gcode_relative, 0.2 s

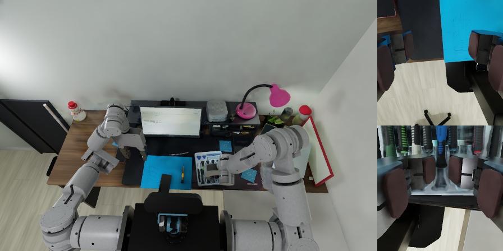R 396 -196 23, 17 2 -99, 8 -100 -1, 29. L 439 271 207, 0 0 -100, -13 -99 0, 91. Camera -104 -39 1334, 57 1 -82, 3 -100 1

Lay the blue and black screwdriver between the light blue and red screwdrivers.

T1 G91 G1 X0.0 Y0.0 Z0.0 A0.0 B0.0 C0.0 S28.2
T2 G91 G1 X0.0 Y0.0 Z0.0 A0.0 B0.0 C0.0 S95.3
